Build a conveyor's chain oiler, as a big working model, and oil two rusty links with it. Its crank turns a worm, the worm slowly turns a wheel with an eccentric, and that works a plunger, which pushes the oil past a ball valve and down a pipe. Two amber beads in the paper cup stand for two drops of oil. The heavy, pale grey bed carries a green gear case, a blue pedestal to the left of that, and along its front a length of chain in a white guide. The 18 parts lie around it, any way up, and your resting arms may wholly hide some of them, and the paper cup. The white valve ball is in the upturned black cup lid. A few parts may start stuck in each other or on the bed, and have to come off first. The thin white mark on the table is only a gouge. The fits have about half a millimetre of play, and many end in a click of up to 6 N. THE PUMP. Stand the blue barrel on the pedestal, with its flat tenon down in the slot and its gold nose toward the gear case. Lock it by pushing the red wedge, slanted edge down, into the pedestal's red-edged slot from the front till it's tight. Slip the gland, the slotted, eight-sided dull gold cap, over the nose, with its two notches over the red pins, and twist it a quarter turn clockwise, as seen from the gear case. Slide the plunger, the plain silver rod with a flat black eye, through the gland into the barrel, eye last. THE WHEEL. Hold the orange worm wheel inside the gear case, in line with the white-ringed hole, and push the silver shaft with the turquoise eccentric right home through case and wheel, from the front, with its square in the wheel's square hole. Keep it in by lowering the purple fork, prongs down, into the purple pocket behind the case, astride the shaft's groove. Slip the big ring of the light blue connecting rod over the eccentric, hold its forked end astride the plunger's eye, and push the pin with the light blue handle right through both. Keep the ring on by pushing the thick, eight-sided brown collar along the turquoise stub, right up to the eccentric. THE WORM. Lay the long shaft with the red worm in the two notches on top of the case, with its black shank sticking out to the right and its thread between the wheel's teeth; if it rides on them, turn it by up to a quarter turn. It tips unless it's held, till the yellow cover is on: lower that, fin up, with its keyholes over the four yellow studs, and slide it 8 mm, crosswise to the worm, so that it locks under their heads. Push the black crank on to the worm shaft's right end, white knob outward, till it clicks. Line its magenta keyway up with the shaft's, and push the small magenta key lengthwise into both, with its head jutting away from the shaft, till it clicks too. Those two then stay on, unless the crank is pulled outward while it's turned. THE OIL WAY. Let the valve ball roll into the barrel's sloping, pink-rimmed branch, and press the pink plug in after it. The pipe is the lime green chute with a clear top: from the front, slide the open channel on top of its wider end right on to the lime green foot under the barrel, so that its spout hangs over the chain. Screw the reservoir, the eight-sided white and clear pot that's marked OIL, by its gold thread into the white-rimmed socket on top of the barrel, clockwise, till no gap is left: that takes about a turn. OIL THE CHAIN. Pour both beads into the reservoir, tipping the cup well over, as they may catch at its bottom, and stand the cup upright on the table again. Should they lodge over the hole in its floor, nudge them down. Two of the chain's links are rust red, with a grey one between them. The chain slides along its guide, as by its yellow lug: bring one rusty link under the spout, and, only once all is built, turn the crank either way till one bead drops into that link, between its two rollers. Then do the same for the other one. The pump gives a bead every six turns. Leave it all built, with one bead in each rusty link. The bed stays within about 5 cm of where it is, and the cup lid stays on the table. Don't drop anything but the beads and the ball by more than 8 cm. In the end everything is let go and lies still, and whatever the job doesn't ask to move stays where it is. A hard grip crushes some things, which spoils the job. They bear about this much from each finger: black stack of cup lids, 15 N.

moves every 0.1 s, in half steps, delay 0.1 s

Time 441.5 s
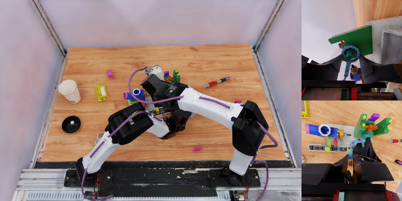C559 R504702372486573566594489533013 L516717391502512599474596488059

R486500545506502501490 L508498509501506498490
R487500543507502504490 L508500509500506500490
R489500540507502504490 L508500509500506500490
R492498530507502504490 L508498507
R493496521505500503490 L505498503
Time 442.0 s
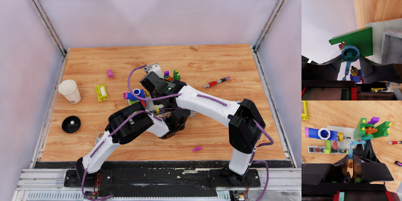C559 R503703376486573567594488532013 L517717393504512599475596489059

R492496514 L504496498
R493496508 L503498495
R495498504 L504500493
R496498502 L504502493
R496498502 L503500495
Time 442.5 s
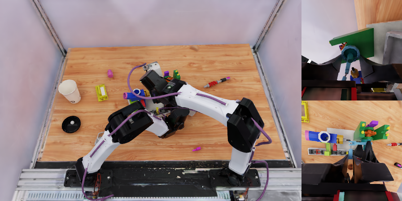C559 R502703377486572568594488533013 L517717394505511599476596490059

R496498502 L500500496
hold
hold
hold
hold
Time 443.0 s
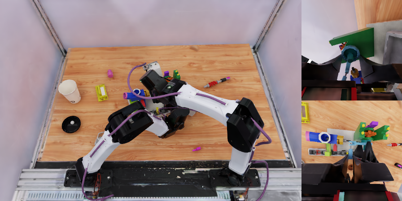C559 R502702378485572568594489532013 L517717394505511599475596490059

hold
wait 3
R499498502 L497498501
R498500503 L496496502
R496498507 L495496504
R497498510 L495496509
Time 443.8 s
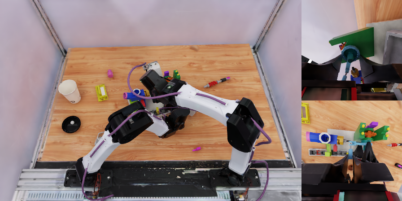C559 R502702378485572568594489532013 L516717394504512599475596490059

R496498511 L494496510
R497498510 L495496513
R497498510 L496496516
R496496511 L496496516
R498496508 L498496515
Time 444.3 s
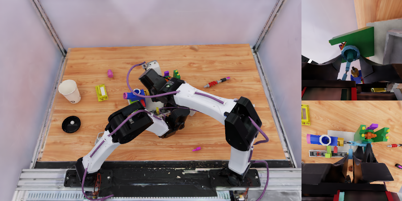C559 R501703380485571568594489532013 L516717394503512599475596490059

R499496506 L498496515
R501496503 L498496515
R501496503 L498496515
R501496503 L498496515
R501496503 L498496515
R502496501 L498496515
L498496515
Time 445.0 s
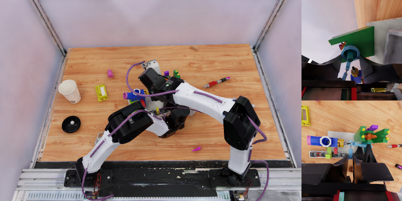C559 R501702380486572568594489532013 L516717394503512599474596490059

L498496515
L498496515
L498496515
L500496516
L498496515
R504498498 L502496513
R506498497 L506496510
R507500495 L508496509
R508500493 L511496509
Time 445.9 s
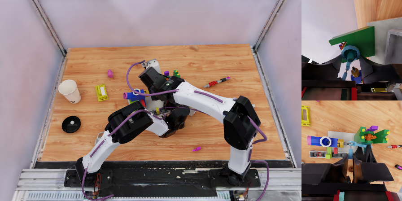C559 R501702381485572568594489532013 L516717394503512599474596489059

R508500493 L509496512
R507500492 L506496517
R508502491 L507496513500506496490
R509502489 L509496508500506496490
R509502489 L509496508501506494490
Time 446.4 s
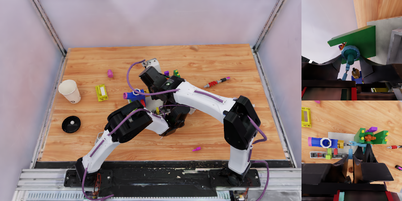C559 R501702382484571569594490532013 L515716395502513599473596488059

R509502489 L509496508503506495490
R510504490 L509496508502506497490
R509504489 L510496506502506497490
R509504489 L510496506501506494490
R508504491 L510496506501506494490
R506504494 L509496505501506494490
R505504496 L510496503503504495490
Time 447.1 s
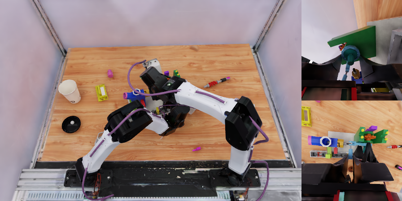C559 R501702381484571568594490532013 L516716396502513599472595488059

R505504496 L510496503503504495490
R504504498 L510496503501504494490
R504504498 L510496503501504494490
R504504498 L510496503501504494490
R504504498 L510496503503504495490
R504504498 L509496505503504495490
R504504498 L510496503503504495490
R504504498 L510496503501504494490
R504504498 L509496505501504494490
R504504498 L509496505501504494490
R500506496500504496490 L510496503502502492490
R497510494500504491490 L508498502504500489490
R495512493502506488490 L511498501506500485490
R491516492502506485490 L511498501508498482490
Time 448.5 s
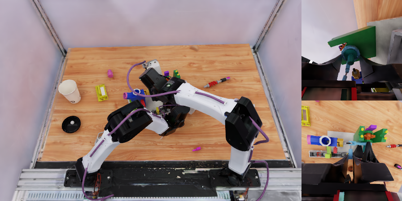C559 R502702380486571569594488531013 L516716396502513599472595488059

R490518494502508485490 L509500500509496480490
R487518495500508484490 L509500500510496478490
R488516498498506487490 L509500500508496482490
R489514499498504492490 L508500502507498483490
R491510500 L508500502505498487490
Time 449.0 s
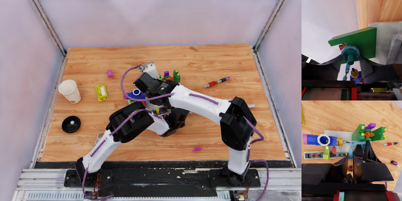C559 R501703379494569572594480527013 L516717395501510600477597491059

R492510502 L508500502504500489490
R492510502 L508500502504500489490
R492510502 L508500502504500489490
R492510502 L508500502504500489490
R493508501 L508500502504500489490
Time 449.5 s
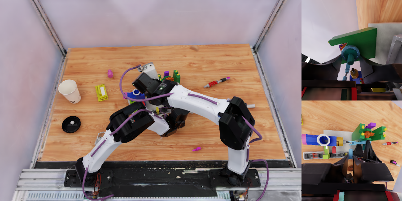C559 R501703379495570572594479527013 L516717395501509600478597491059

R493508501 L508500502503500490490
R495506502 L508500502502500492490
R495506502 L508500502502500492490
R495504502 L508498502502500492490
R495504502 L508500502502500492490
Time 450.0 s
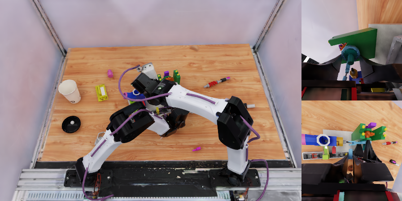C559 R500703379497570571594478526013 L516717395501509600480598491059

R495504502 L508498502503500495490
R496504500 L508498502
R496504500 L508498502
R496502500 L508498502
R496502500 L508498502
R496502500 L508500502
R496502500 L508498502
R496502500 L508500502
R496502500 L508498502
R497502501 L508500502
R496502500 L508498502
R496504502 L507498504
R496504502 L503498506502502497490
R495504504498498499490 L502498508502504497490
R494506506 L501500510502506497490
R495508504 L502500508504506493490
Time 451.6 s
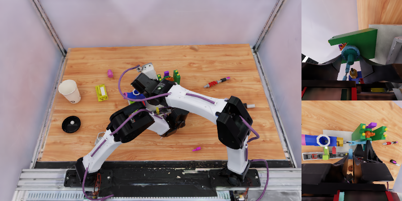C559 R500704379497570571594478526013 L516717396501509600481598491059

R495512502 L502500508506506490490
R496514500 L502500508506506485490
R496516500 L503500506508506482490
R495516497 L503498506507506479490
R495518497 L503498506507506479490
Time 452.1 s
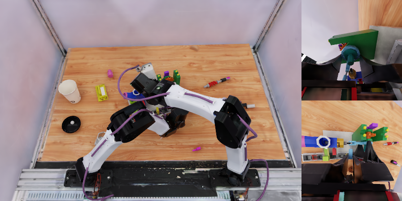C559 R500705380497570571594478526013 L516717396501507600486599493059

R498514496 L503498506507506483490
R498512496 L502498505505506487490
R498510496 L502500505504506489490
R498510496 L502498505504506489490
R498510496 L502498505505506491490
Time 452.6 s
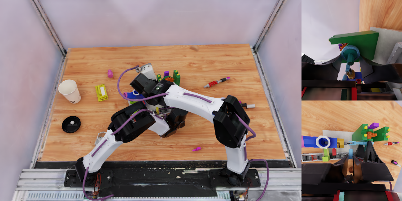C559 R499706380497570571594477526013 L516717396502506600490599495059

R498510496 L502498505505506491490
R498510496 L502498505505506491490
R498508496 L502498505505506491490
R498506495 L502498505504506493490
R498504495 L502498505503506495490
R500504496 L502498505503506495490
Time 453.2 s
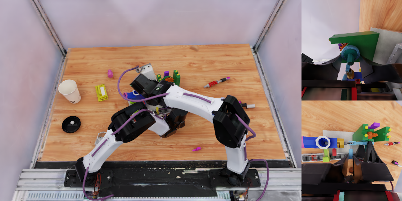C559 R499707380497570571594478526013 L516717396502505600493600495059

R500504496 L502498505503506495490
R500504496 L502498505503506495490
R500504496 L502498505504506498490
R500502496 L502498505504506498490
R500502496 L502498505504506498490
R501502494 L502498505504506498490
R500502496 L502498505504506498490
R500502496 L502498505504506498490
R500502496 L502498505503506499490
R500502496 L502498505503506499490
R500502496 L502498505503506499490
R500502496 L502498505503506499490
R500502496 L502498505503506499490
R500502496 L502498505503506499490
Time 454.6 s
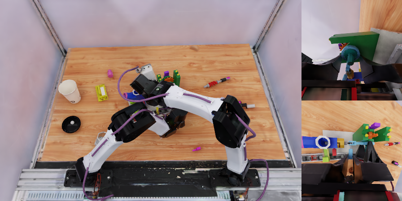C559 R499707380497570571594478526013 L516717396502505600494600495059

R500502496 L502498505503506499490
R500502496 L502498505503506499490
R500502496 L502498505503506499490
R500502496 L502498505503506499490
R500502496 L502498505503506499490
R500502496 L502498505503506499490
R500500496 L502498505503506499490
R506500494495492509490 L502498505503506499490
R511498493492484518490 L502498505503506499490
R512502484489482515490 L502498505503506499490
R509504475485484510490 L502498505
R508508470485488498490 L502498505
R509510464484490496490 L501498507
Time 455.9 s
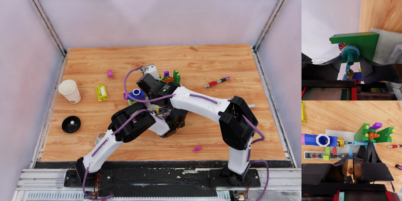C559 R500707380488570570594484532013 L516717396502505600495600495059

R508510461484490496490 L501498507
R508510461484492496490 L502498505
R508510461484492496490 L501498507
R507502467489494499490 L501498507
R507494472495498502490 L501498507
R507494472 L501498507
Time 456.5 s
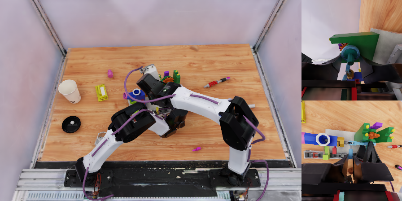C559 R500707379487570570593484532013 L516717396502505600495600495059

R507494472 L501498507
R506494473493498501490 L501498507
R506494473493498501490 L501498507
R506494473494498499490 L501498507
R506494473494498499490 L501498507
R506494473494498499490 L501498507
R506494473494498499490 L501498507
R506494473494498499490 L501498507
R506494473494498499490 L501498507
R506494473494498499490 L501498507
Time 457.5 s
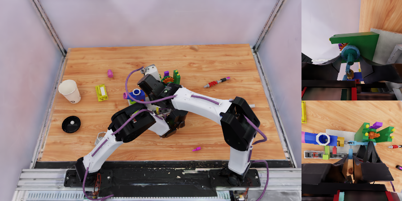C559 R500707379486569571593485532013 L516717396502505600495600495059

R506494473494498499490 L501498507
R506494473494498499490 L501498507
R504498484498500503490 L501498507
R504500493503500506490 L501498507
R502504504506500510490 L501498507
R500506512509502512490 L501498507
R499506511507500508490 L501498507
R500502509503500506490 L502498505
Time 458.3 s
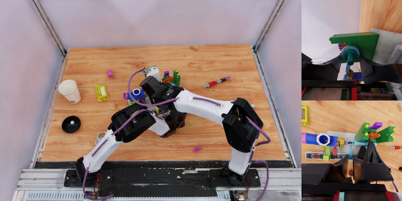C559 R500708380483566573594488532013 L516717396502505600495600495059

R506514481492496498490 L502498505
R510524458486494492490 L502498505
R515532442481490489490 L502498505
R516536431476488486490 L502498505
R516538431474488485490 L502498505
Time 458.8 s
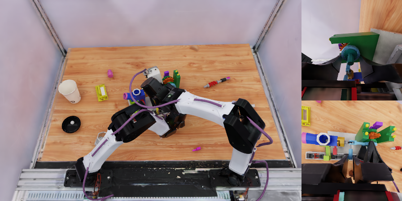C559 R501708378482565574594489533013 L516717396502505600495600496059

R514534443478490485490 L501498507
R546512492495510481490 L493498505
R564476545518532489490 L491500504
R566450567532542495490 L491500504
R567450568532542495490 L491500504
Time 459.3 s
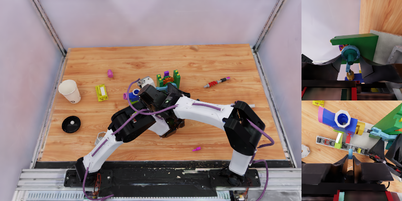C559 R493713366468574559587499549013 L517717396505505600493600496059

R568452566532540493490 L491500504
R570454563531538490490 L491500504
R571456561529538489490 L491500504
R572456559527538488490 L491500504
R573458557526538487490 L491500504
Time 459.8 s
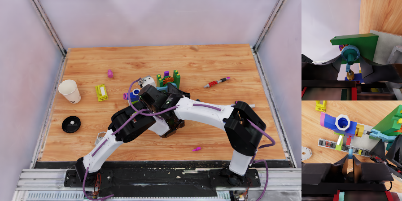C559 R492713367466571561588501547013 L517717396505505600493600496059

R571460556524536486490 L491500504
R566468549522532485490 L491500504
R560480545519528483490 L491500504
R547488535516524484490 L491500504
R534492526514518487490 L491500504
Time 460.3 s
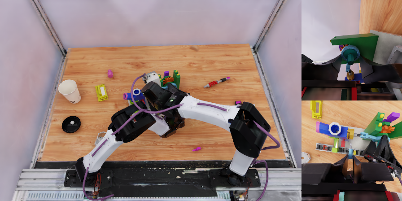C559 R497709371472568568592498540013 L517717396505505600493600496059

R525490521512514491490 L491500504
R517490519511512493490 L491500504
R510492515509508496490 L491500504
R506494510506506497490 L491500504
R501496507 L491500504
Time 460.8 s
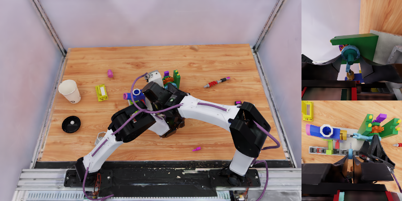C559 R501708373480566572594491534013 L517717396505505600493600496059

R496496502 L491500504
R495498502 L491500504
R493498501 L491500504
R493498501 L491500504
R493498501 L491500504
R493500501 L491500504
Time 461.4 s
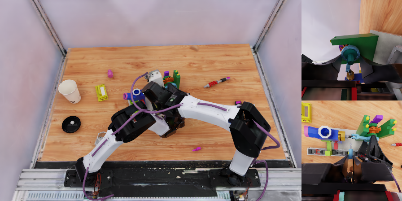C559 R502707374482565574594490532013 L517717396505505600493600496059

R496502500 L491500504
R496504500 L491500504
R497504501 L491500504
R497504501 L491500504
R497494501494498499490 L479502504501490498490
R498486503490498497490 L470506504498482499490
R499486502489498496490 L470506504498480499490
R508490498487500495490 L470506504501482494490
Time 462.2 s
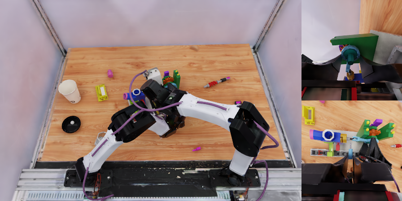C559 R500704375480565574594491533013 L518717396505505600493600496059

R514502492484500491490 L470506504503482486490
R513504489483500490490 L470506504506482481490
R513506489484500491490 L470506504506484478490
R513510489486500492490 L470506504508484470490
R514514487488500493490 L470506504510484462490
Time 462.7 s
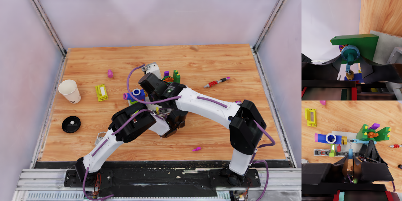C559 R499700376482568571594491533013 L518717396504504600497600496059

R513516489490500494490 L470508504513484457490
R510516490491500495490 L470508504513484452490
R509512492493500496490 L470508504511484460490
R507510495 L469508503508484470490
R505508496 L467508502499484493490
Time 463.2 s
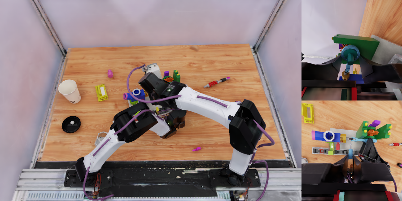C559 R500702375483571568594491533013 L518717396505499600513599501059

R503504499 L465506501494482510490
L465506501491482525490
L462506502487482536490
L461506501483482546490
L459506500481482554490
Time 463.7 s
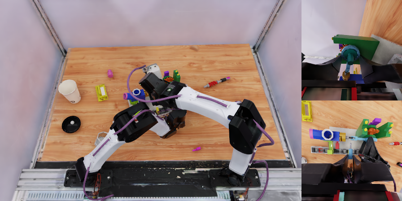C559 R501702375484572567594490533013 L518717396505500600508600500059

L459506500484482544490
L459506500489482533490
L459506500493484521490
L459506500496484516490
L459506500498484512490
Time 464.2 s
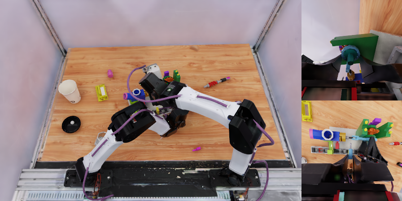C559 R501702375484572567594490533013 L518717396504506600492600495059

L459506500496482511490
L459506500497482510490
L459506500497482510490
L459506500497484510490
L459506500497484510490
L462506499497484510490
L462506499497484510490
L461506501497484510490
R499486502 L463506500494484519490
R499474502 L464508498491486527490
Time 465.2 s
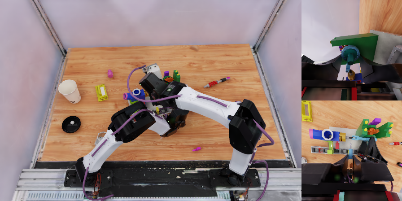C559 R501702375484572567594490533013 L518717396504506600490599494059

R499464502 L467508497490486534490
R502464501 L469508498489486535490
R506472497 L470508497489486533490
R510486494496500495490 L469508498492486526490
R510490494495500493490 L471508498492486523490
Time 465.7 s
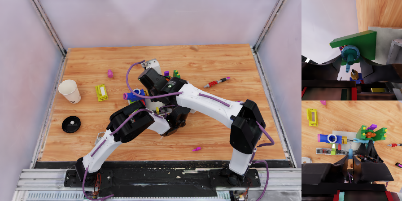C559 R500696376482570569594492533013 L518717396503511599477597491059

R508492493495500493490 L473508499494486522490
R507488495496500495490 L474508497493486524490
R507486495 L476508498493488524490
R508488493 L476508498493488521490
R506492494 L476508498494488519490
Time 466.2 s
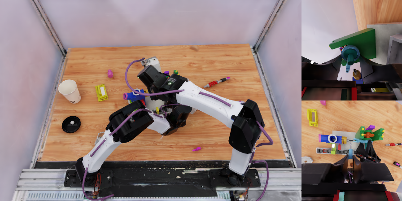C559 R500693376483571568594491533013 L518717396502513599470595488059

R506496494 L476508498496488516490
R506500494 L476508498498488512490
R506500494 L477508496497490510490
R505500496 L477508496498490508490
R503500495 L476508498498490508490
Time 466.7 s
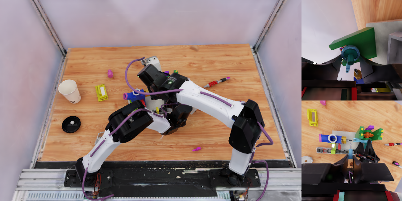C559 R500693376483572568594491533013 L517717396501514599467593487059

R502500497 L476508498498488508490
L477508496498490508490
L477508496498490508490
L479508497499490506490
L479508497499490506490
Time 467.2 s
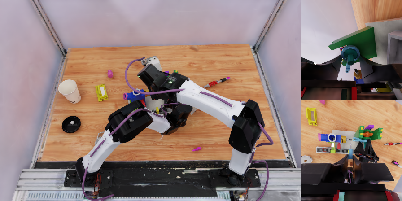C559 R501692375484572567594490533013 L517717396501515599465593486059

L479508497499490506490
L480508498499490506490
L480508498500490504490
L480508498500492504490
L480508498500492504490
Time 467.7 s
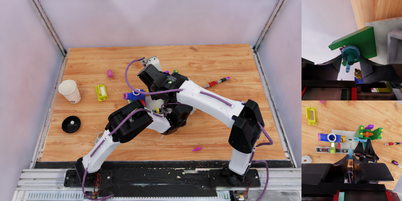C559 R501693375484572567594490533013 L517717396501515599464592486059

L480508498500492504490
L480508498500492504490
L480508498500492504490
L480508498500492504490
L481508496500492504490
L481508496501492503490
L475510500501488503490
L468510500501486503490
L462510502502484501490
L457510503502482501490
L457510503502482501490
L457512503505482491490
L459512504506482481490
L459512504510482471490
L459514504513484464490
L459514504515484458490
L459514504516482456490
L459514504517482454490
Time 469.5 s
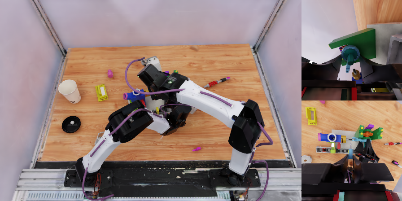C559 R501693375484572567594490533013 L517717396503512599474596489059

L459514504517482454490
L459514504517482454490
L459514504515482453490
L459514504515482453490
L459514504515484453490
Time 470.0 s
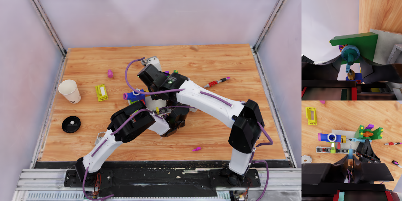C559 R501693375484572567594490533013 L517717396504506600492600494059

L457514503513484461490
L457514503510484471490
L459514504506484478490
L459514504505482482490
L459514504504482484490
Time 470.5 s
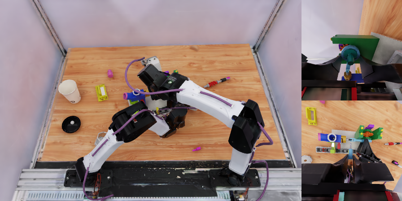C559 R501693375484572567594490533013 L517717396504502600504600498059

L459514504504482484490
L460514502503484486490
L460514502502484492490
L460514502501484494490
L460514502500482496490
